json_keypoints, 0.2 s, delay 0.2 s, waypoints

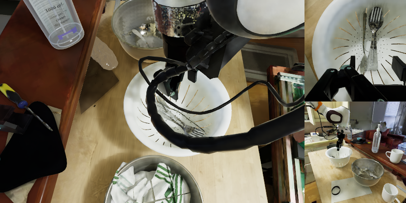R 449 62 200, -18 10 -98, 50 87 0, 62. Camera 465 303 579, 11 -44 -89, -97 -24 0
{"arm": {"points": [470.0, 49.9, 317.3, 428.2, 26.2, 199.9, 469.4, 97.4, 199.6]}}

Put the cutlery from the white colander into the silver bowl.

{"arm": {"points": [465.7, 69.0, 247.1, 420.1, 40.4, 129.9, 467.9, 122.0, 129.6]}}
